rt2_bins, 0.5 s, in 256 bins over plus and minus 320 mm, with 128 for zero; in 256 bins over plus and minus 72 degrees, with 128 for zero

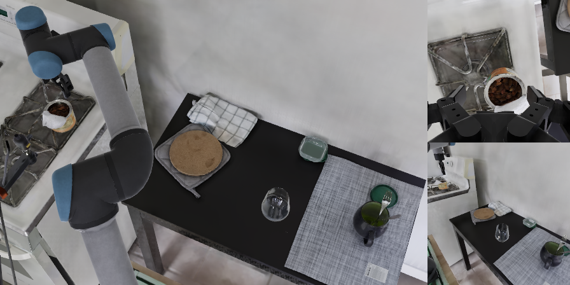R 388 655 324, 0 0 -100, -19 -98 0, 85. Camera -324 -236 1615, 49 25 -84, 45 -89 0

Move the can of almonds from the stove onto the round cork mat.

0 128 128 128 128 128 128 0
